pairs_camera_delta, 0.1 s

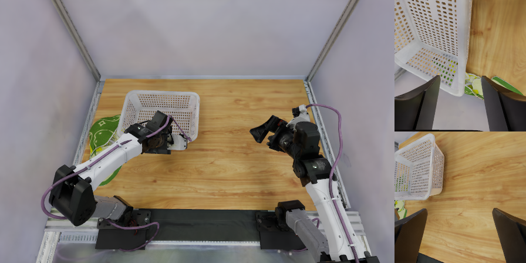R 236 8 841, -32 -50 81, 82 27 50, 91. L -181 30 948, 2 3 100, -4 100 -3, 55. Camera 975, -1 -51 -86

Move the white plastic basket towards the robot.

R: position x=+0 y=+0 z=+0 | L: position x=+3 y=+0 z=+34 rotation rx=+0.1 ry=+0.8 rz=+0.1 grip=-11
